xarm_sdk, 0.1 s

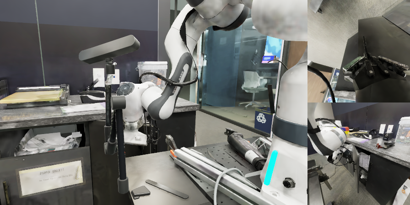R 596 178 -145, 42 -26 -87, 52 85 0, 12. Camera -247 384 246, 93 -30 -20, -30 -95 0
arm.set_servo_cartesian([596.2, 178.0, -144.8, -179.9, 29.9, 148.5])
arm.set_gripper_position(118)

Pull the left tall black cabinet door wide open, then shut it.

arm.set_servo_cartesian([625.6, 161.6, -144.9, -180.0, 32.4, 154.1])
arm.set_gripper_position(3)
